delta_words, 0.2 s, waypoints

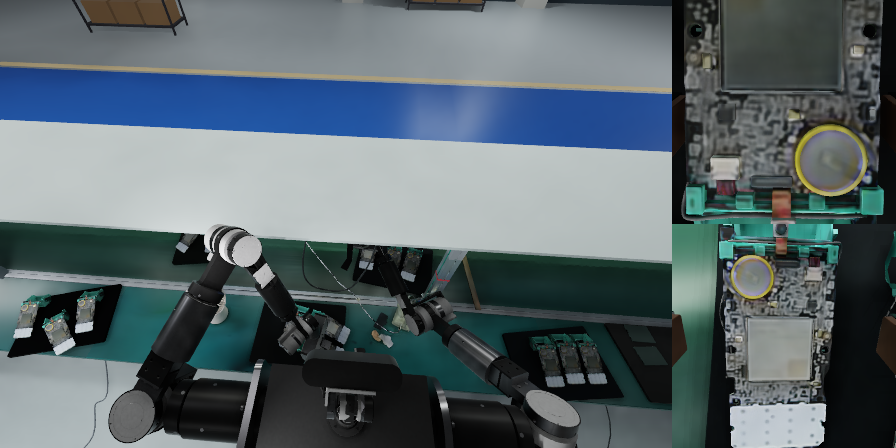R 158 1092 747, 20 86 48, 97 -9 -25, 74. L -62 1146 319, 3 100 1, -30 2 -95, 74. Camera 1195, 1 78 63, 100 -1 0

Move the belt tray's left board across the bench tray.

L right 0 tipaway 0 close 39
